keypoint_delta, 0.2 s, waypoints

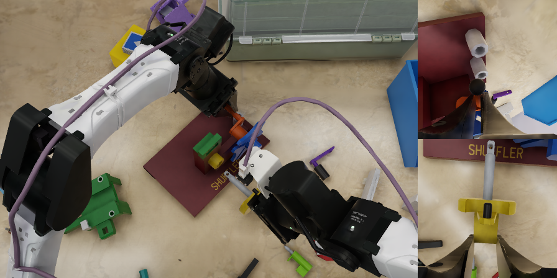R 100 784 176, -44 80 40, 66 -1 75, 28. L 26 765 371, 26 95 17, 66 -30 69, 10. Camera 849, -1 93 38, 100 1 0

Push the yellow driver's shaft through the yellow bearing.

R497481503510493526473494483 L500500500493502492507496506
